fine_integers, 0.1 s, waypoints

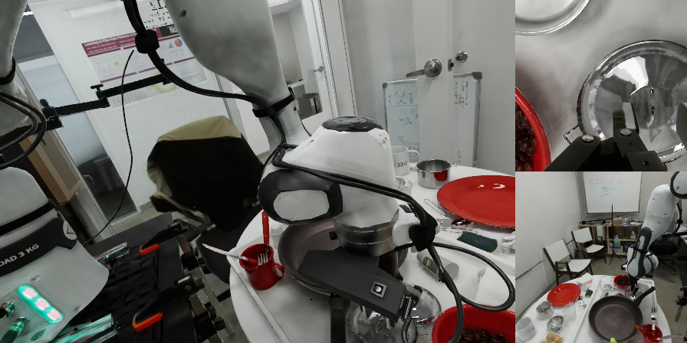R 459 -227 70, 0 0 -100, -34 94 0, 29. Camera 244 -473 498, 30 89 -35, 87 -40 -28
45857,-22747,7047,5389,-30914,-16,2917

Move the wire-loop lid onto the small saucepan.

45993,-22750,5957,5195,-30976,53,2980
